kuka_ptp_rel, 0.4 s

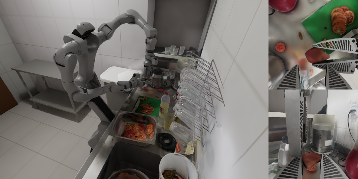R joints -79 -4 -45 -105 -8 -14 13, 404 313 216, 53 83 -17, 85 -53 3, 46. L joints -73 59 157 -113 -109 66 1, 388 341 252, 0 -1 -100, -56 -83 1, 68. Camera 656 -802 878, -28 77 -56, 94 34 0

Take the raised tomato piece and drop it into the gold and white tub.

R: PTP_REL {A1 -2.91, A2 -2.79, A3 4.04, A4 -4.25, A5 1.18, A6 -0.10, A7 -1.00}
R: GRIP(41.1)
L: PTP_REL {A1 -3.53, A2 1.85, A3 4.50, A4 -1.30, A5 4.04, A6 -0.68, A7 -2.71}
L: GRIP(70.3)
